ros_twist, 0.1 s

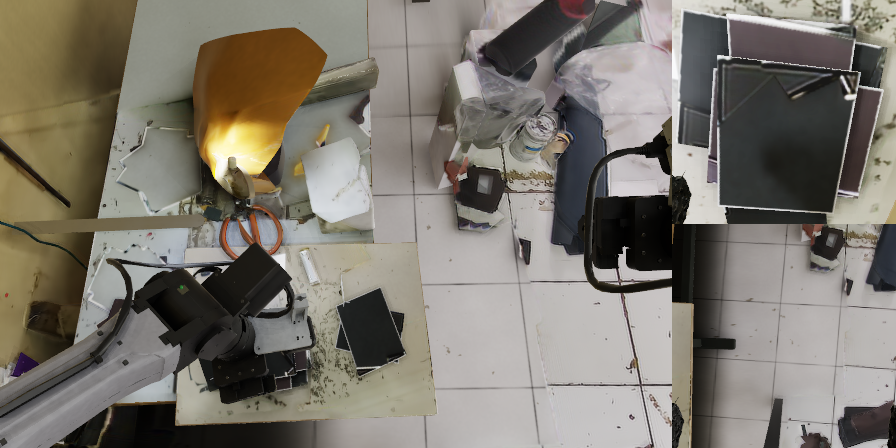R 271 -348 305, 46 3 -89, 1 -100 -2, 94. L 201 80 77, 1 -13 -99, -98 -19 2, 94. Camera 74 -30 799, 40 -2 -92, -4 -100 0

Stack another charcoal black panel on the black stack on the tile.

right_twist: {linear: {x: 0.000, y: 0.000, z: 0.000}, angular: {x: 0.00, y: 0.00, z: 0.00}}
right_gripper: {position: 0.094}
left_twist: {linear: {x: 0.002, y: -0.001, z: -0.040}, angular: {x: 0.00, y: 0.00, z: 0.00}}
left_gripper: {position: 0.094}
